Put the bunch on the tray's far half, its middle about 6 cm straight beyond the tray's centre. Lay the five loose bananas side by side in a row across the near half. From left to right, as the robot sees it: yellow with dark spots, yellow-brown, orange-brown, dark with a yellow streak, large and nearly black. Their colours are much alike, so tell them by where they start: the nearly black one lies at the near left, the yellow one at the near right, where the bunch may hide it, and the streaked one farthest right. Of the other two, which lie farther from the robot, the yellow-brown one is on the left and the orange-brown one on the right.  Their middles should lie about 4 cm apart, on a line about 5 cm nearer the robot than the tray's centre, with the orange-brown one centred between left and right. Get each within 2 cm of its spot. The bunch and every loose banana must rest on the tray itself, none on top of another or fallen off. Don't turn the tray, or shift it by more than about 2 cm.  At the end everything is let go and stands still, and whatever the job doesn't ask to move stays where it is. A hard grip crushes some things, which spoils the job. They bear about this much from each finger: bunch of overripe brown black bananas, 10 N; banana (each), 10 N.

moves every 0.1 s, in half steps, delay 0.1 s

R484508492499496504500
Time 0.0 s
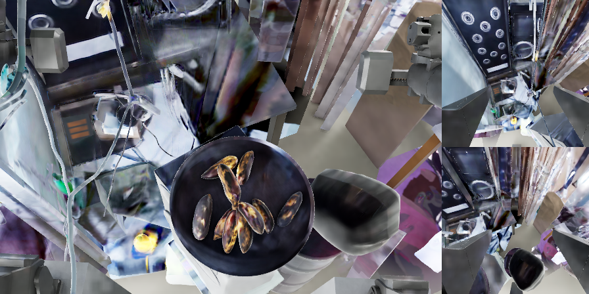C563 R575632359502564577600500497086 L419627367502560580600500497087

R439530469494488518500
R388560434485478532500
R354584395476470545500
R345606360465466550500
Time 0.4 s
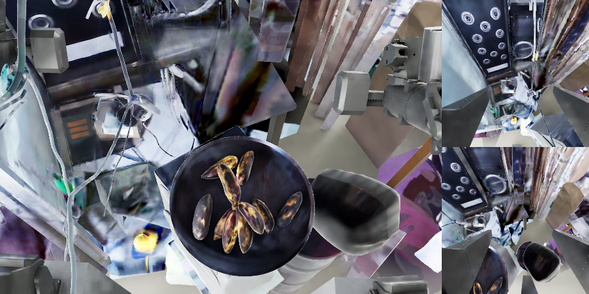C563 R560640350485569571599515506086 L419627367502560580600500497086

R358612339456466548500
R387614330452468540500
R421602340452474532500
R450584370460480520500
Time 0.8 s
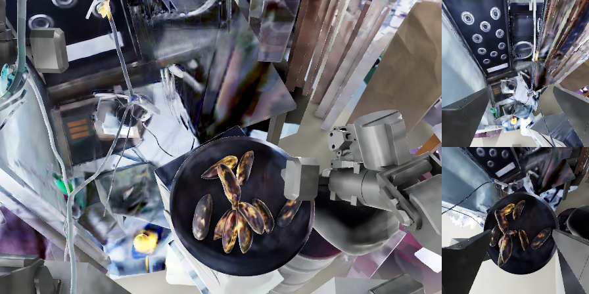C563 R534662318450576542586548517086 L419627367502560580600500497086

R474550418474488510500
R490520467489494505500
R499502494
hold
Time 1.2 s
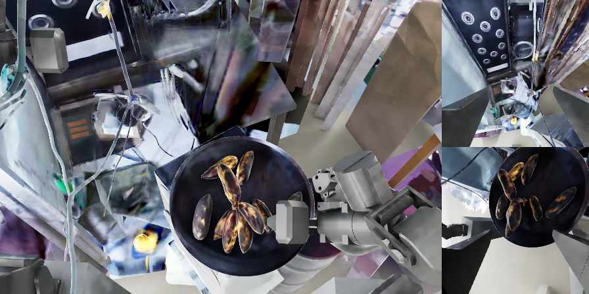C563 R529671303442577526581556515086 L419627367502560580600500497086

hold
hold
R491504504500500502492
R482510510502500501492
R479516513500500500494
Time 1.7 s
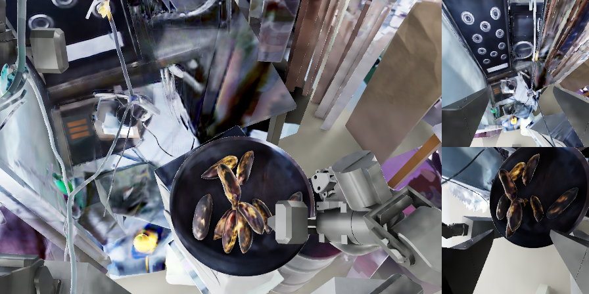C563 R528671304441577526581557516077 L419627367502560580600500497086

R479514515
R481516515500502502490
R480516513
R480516513500500500487
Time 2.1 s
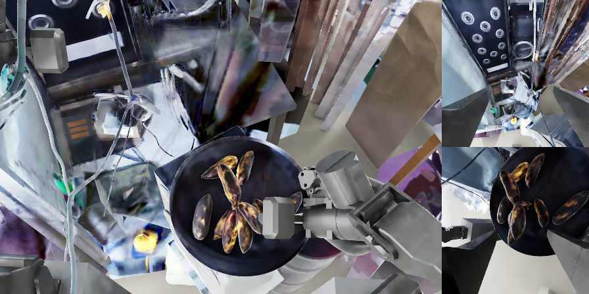C563 R524674307441576526581557515066 L419627367502560580600500497086

R480516513500500500495
R482518512502500501486
R482520510500502502494
R481522509500502502495
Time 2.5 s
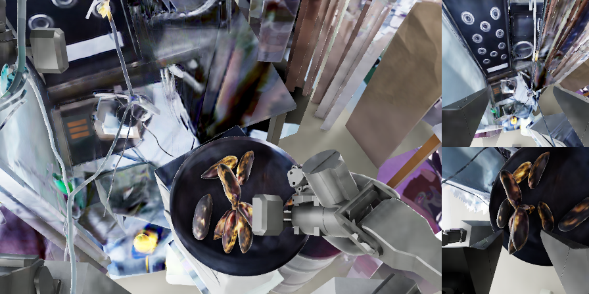C563 R520678309440576527580557516048 L419627367502560580600500497086

R483522508
R483522508
R483520508
R483522508
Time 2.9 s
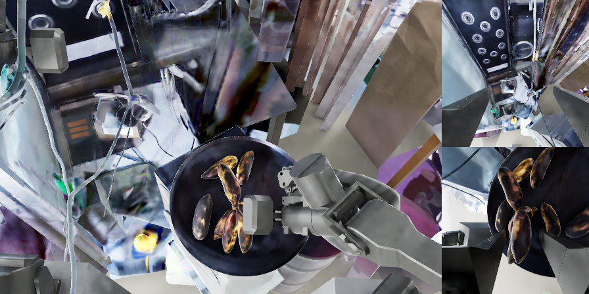C563 R516682310440575527580558516047 L419627367502560580600500497086

R481522509
R481522509500500498495
R481520509500500500495
R483522508
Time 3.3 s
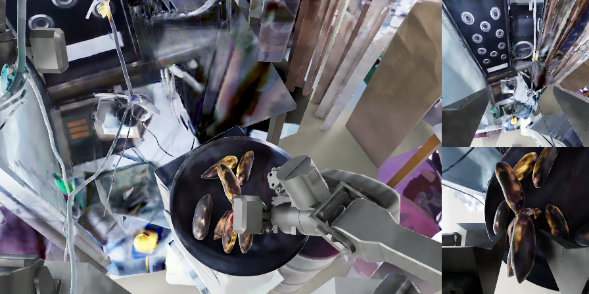C563 R513687312441576527580558516041 L419627367502560580600500497086

R484522510
R489514507500500500494
R493506504500500500494
R496504501500500500486
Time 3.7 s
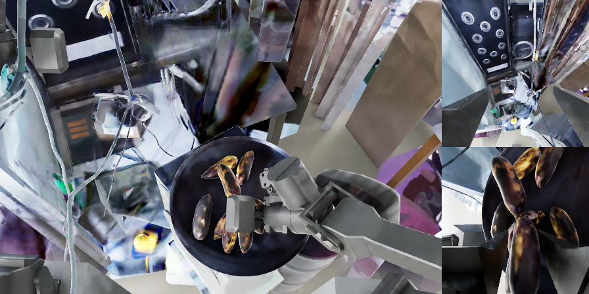C563 R510690313440576527580558516035 L419627367502560580600500497086

R496502501500500500492
R500498502500500500495
R500496500
R500482500498506500500
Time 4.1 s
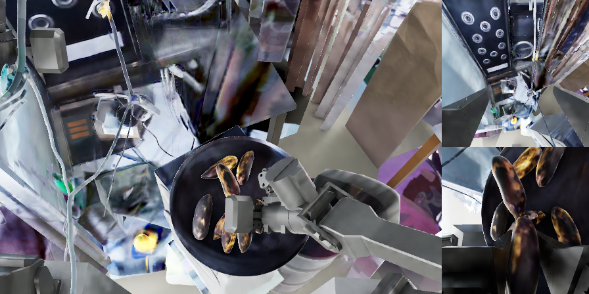C563 R510690313440576527580558516026 L419627367502560580600500497086

R500470502494514501500
R505468503488524501500
R509470504484532502500
R517472504484536502500
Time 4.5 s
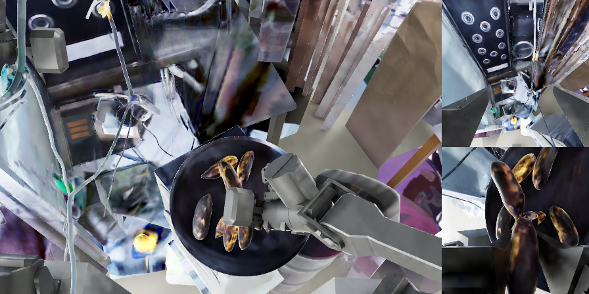C563 R511686313444578529581558503026 L419627367502560580600500497086

R524474505484536502500
R529476508484536502500
R530476507484536504500
R530478507484536504500
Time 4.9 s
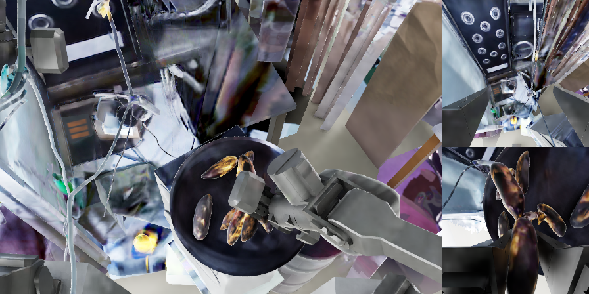C563 R515681314451581533578557476026 L419627367502560580600500497086

R530478507484536502500
R530480505482536502500
R528480506482536502500
R528478506484536504500
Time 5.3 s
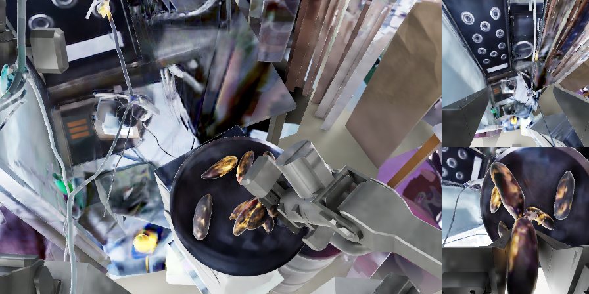C563 R522677315459584535569554451026 L419627367502560580600500497086

R530478505484536502500
R530480505484536502500
R529478508484534502500
R528480506482534502500
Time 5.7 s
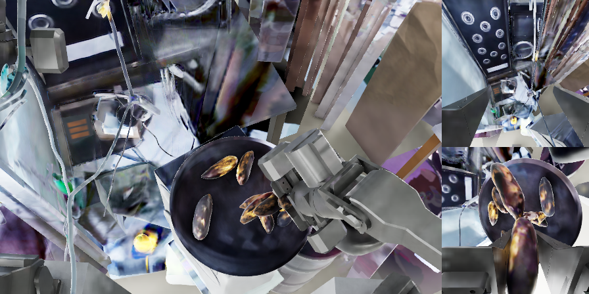C563 R527673316467588534553547430026 L419627367502560580600500497086

R530480505482536504500
R530480505484536504500
R530480505484536502500
R528480504484536502500
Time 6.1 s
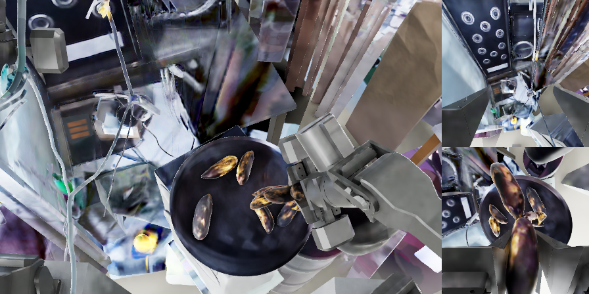C563 R533669317474591531533539414026 L419627367502560580600500497086

R530482503482536502500
R517488504490522502500
R505494503498506500500
hold
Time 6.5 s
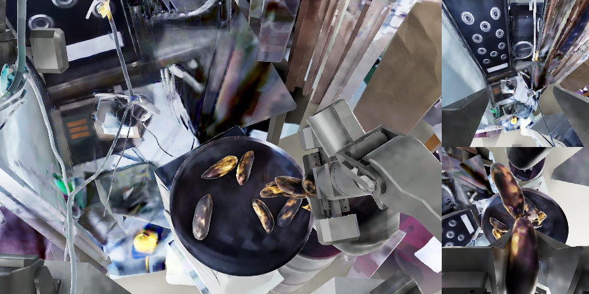C563 R538667318479594527515531406026 L419627367502560580600500497086

hold
hold
R505500503500502500500
R521500511498506500500
R542502523498514499500
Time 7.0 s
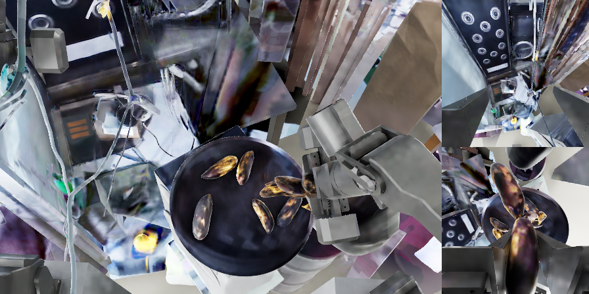C563 R539667319479594528514531406026 L419627367502560580600500497086

R560504529496518499500
R577504529496522499500
R590504526496524501500
R596502522497526503500
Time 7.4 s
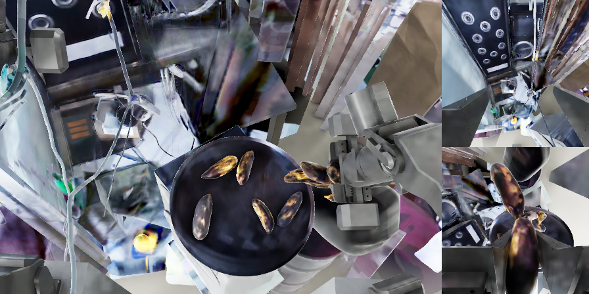C563 R552667324483595527501528404026 L419627367502560580600500497086

R598504514497528503500
R594504506497526503500
R586502498497524503500
R572500493499520502500
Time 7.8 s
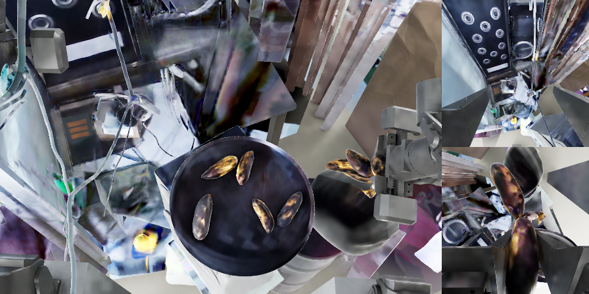C563 R571668326486595528483525405026 L419627367502560580600500497086

R555500491500516502500
R534502494500510502500
R512502497
hold
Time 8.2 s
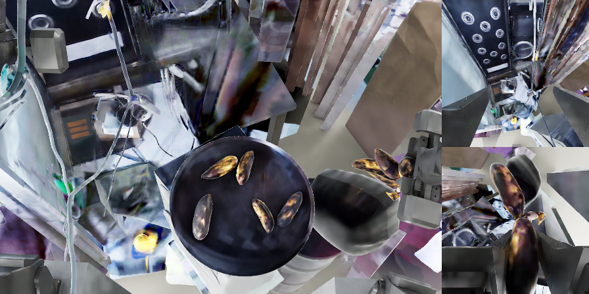C563 R581668325488595529473525407026 L419627367502560580600500497086

hold
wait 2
L507504502498502500500
L529514509490508500500
L556528518480518503500
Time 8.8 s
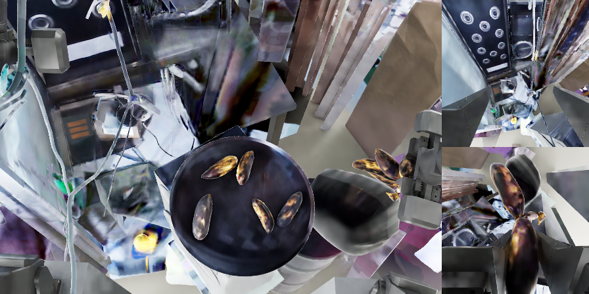C563 R581668325488595529473525407026 L421628367503561579600500496086

L585544521472526505500
L611558519465532508500
L634570511460538514500
L649580495457542517500
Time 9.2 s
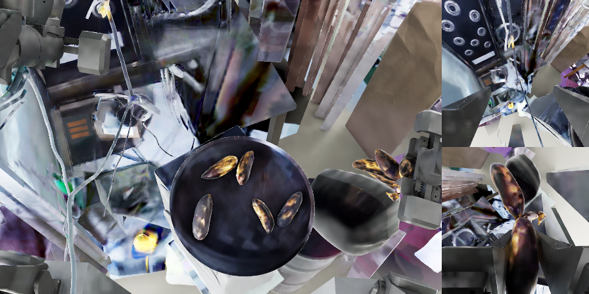C563 R581668325488595529473525407026 L439638371514577563597501477086

L657590477456544521500
L659594458459546524500
L652596439460546530500
L638594424464544531500
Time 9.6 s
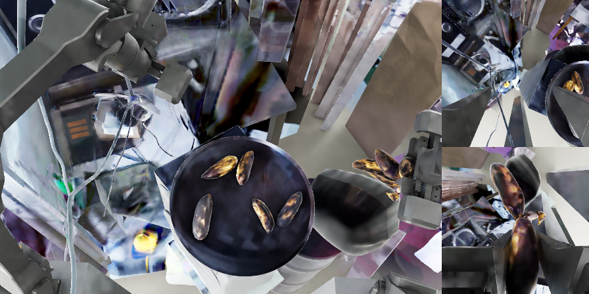C563 R581668325488595529473525407026 L471657366516594531585504447086

L618588416468540530500
L597580415474536529500
L574566425479530526500
L552548440486524520500
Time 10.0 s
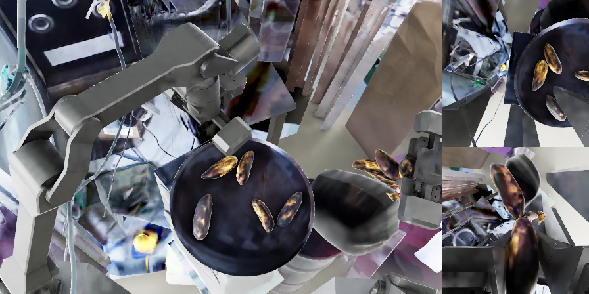C563 R581668325487595529473525407026 L494674349501600508566505425086

L528528464493514512500
L511510487497506505500
hold
hold
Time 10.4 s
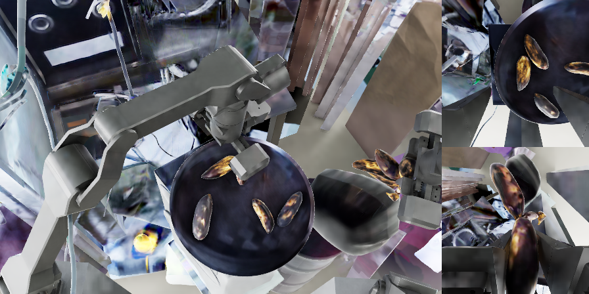C563 R581668325487595529473525407026 L500679342494600503559506419086

hold
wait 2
L502512500500500500492
L503522497500500500492
L501528496500500500493
